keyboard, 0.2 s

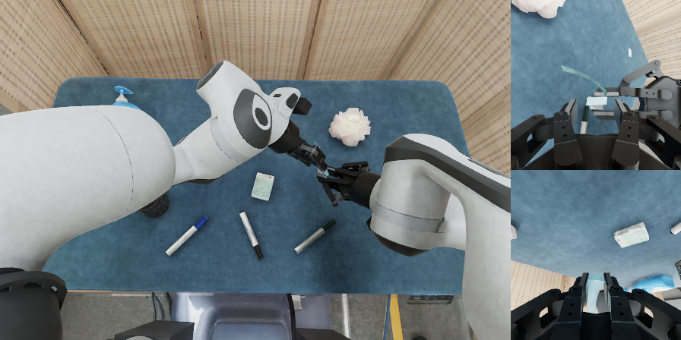R 181 656 252, -52 67 53, -71 0 -70, 18. L 146 633 275, 68 71 -20, 53 -66 -53, 44. Camera 832, 1 93 37, 100 -1 0

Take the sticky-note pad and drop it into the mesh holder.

R> x18 L> x40
